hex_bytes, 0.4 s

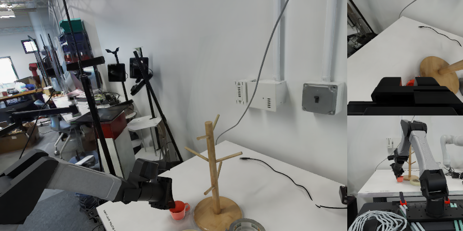R -86 544 597, 51 62 60, 83 -15 -54, 5. Camera 578, -5 32 94, 99 15 0

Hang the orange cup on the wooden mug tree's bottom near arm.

8B98CD66B6767EC6ADFFF
